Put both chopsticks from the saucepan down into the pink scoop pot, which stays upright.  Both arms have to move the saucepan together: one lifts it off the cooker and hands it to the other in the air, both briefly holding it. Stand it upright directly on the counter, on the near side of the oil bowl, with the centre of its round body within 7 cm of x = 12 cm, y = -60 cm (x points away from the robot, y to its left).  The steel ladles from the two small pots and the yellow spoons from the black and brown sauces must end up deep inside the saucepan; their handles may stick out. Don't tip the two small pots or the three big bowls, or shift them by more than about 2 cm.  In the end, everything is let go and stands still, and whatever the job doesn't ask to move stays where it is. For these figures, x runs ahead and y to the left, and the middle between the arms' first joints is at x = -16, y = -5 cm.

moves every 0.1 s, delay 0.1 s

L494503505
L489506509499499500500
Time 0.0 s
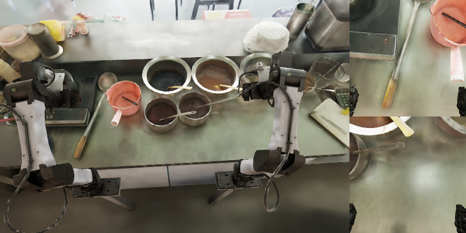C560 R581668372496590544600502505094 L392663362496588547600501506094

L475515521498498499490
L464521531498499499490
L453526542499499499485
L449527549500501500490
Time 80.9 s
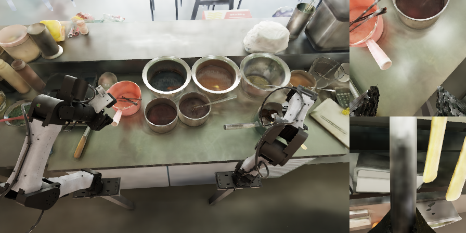C560 R623700327526584452596482520012 L433665345529588538569508428056

hold
R500500499500500500523
R500500499500500500523
R500500499500500500519
hold
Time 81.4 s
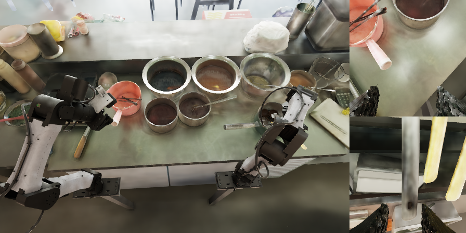C560 R623700327526584453596482520034 L433665345529588538569508428056

hold
hold
R498494503502498497500
R496489506504497495500
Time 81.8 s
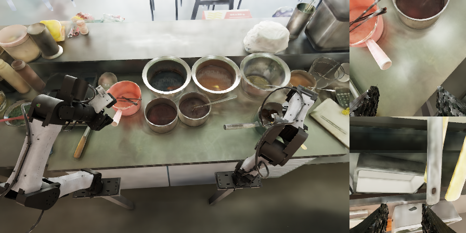C560 R623700327526584453596482520034 L433665345529588538569508428056

R493476513510493489500
R490465519515490483500
R485459527519485481500
R483459532520482480500
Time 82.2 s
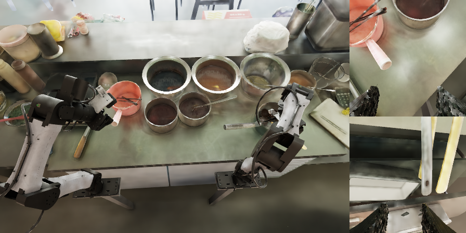C560 R618691333540586470590468529034 L433665345529588538569508428056

R482474536516477487500
R482488538512474493500
R482500540508470499500
R480507542505466502500
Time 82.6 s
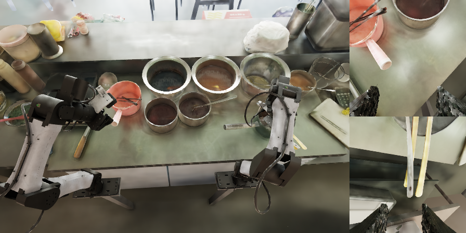C560 R611684344552585496576456547034 L433665345529588538569508428056

R477513543504464505505
R474515544504462506505
R473515546504461506505
R471514547505460506500
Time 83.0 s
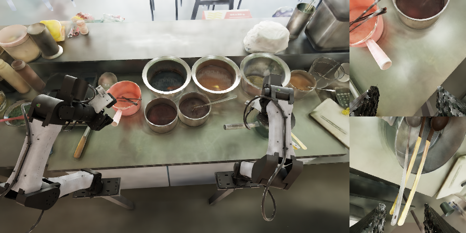C560 R603688355545588515557459571039 L433665345529588538569508428056

R471513548506459507500
R470512548506459507500
R468512549506458507500
R466514550506457508500
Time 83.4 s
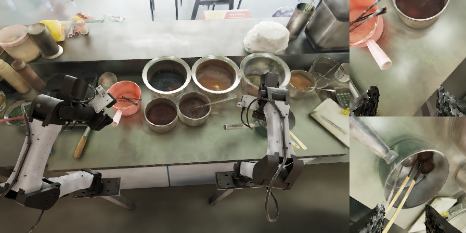C560 R595690366530590533529459586040 L433665345529588538569508428056

R465517551505457508500
R465518550505457508500
R466515547506459508505
R467512544506461508505
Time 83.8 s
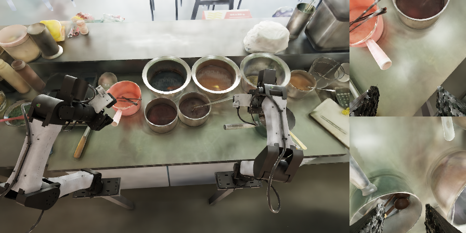C560 R586695379508591540497460591042 L433665345529588538569508428056

R473507536507469507500
R479501531507476505500
R486496523508484504500
R491495518507490503500
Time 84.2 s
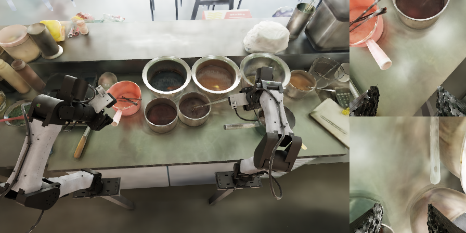C560 R580697385492591542477458588044 L433665345529588538569508428056

R493497513505494502500
R495498511504497502500
R497498511504498502500
R497498510503498502500
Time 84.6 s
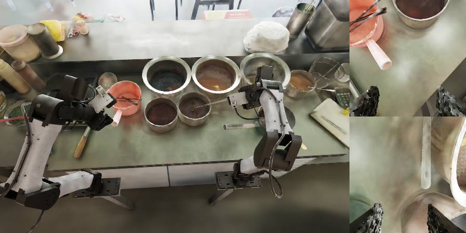C560 R579697387490589544473455585044 L433665345529588538569508428056

R498498507
R499499504
hold
hold
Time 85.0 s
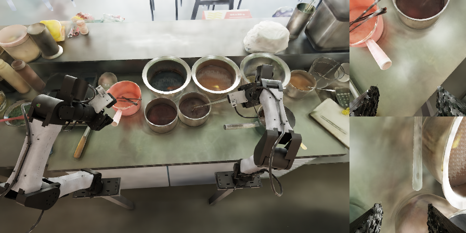C560 R578696389488588545473453584044 L433665345529588538569508428056

hold
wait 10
R499504503498501500500
R498507508495501499500
R496515517492501499493
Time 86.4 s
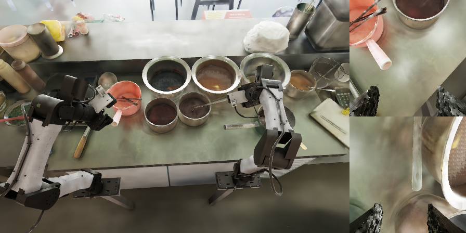C560 R578698390487589544472454584044 L433665345529588538569508428056

R495522522490501498493
R496529519490503498494
R497533516492504498500
R500526512496504498500
